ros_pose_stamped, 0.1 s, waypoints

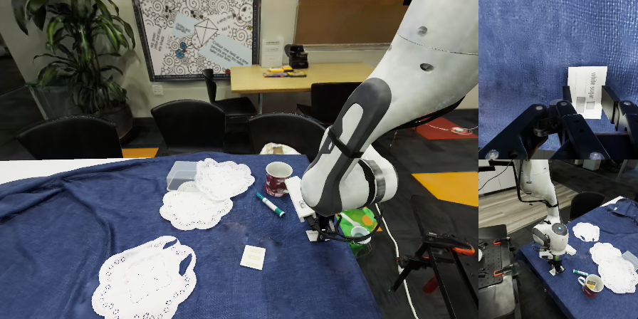R 437 -142 16, 0 0 -100, 41 -91 0, 37. Camera 502 352 579, 28 -78 -56, -94 -33 -2
pose: {position: {x: 0.4369, y: -0.1425, z: 0.0158}, orientation: {x: 0.977, y: 0.212, z: -0.001, w: 0.000}}
gripper: {position: 0.0368}

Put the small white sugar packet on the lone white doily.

pose: {position: {x: 0.4775, y: -0.1071, z: 0.0458}, orientation: {x: 0.977, y: 0.211, z: 0.004, w: -0.001}}
gripper: {position: 0.0097}
